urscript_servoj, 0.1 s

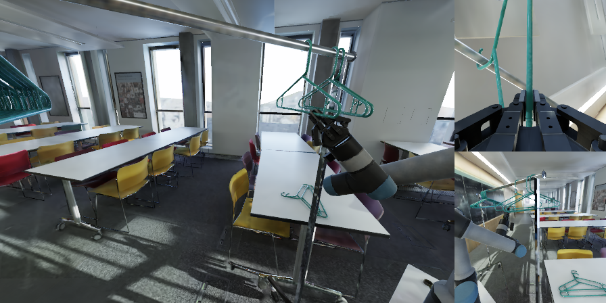R joints -187 -90 126 -270 -61 147, 394 208 637, 57 42 71, 28 71 -65, 8. Camera 25 695 681, 86 -42 -29, -43 -90 1
servoj([-3.2594, -1.5636, 2.1932, -4.7149, -1.0652, 2.5701])
rq_move(231)

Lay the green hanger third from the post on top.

servoj([-3.2552, -1.5743, 2.1828, -4.6917, -1.0678, 2.5660])
rq_move(255)
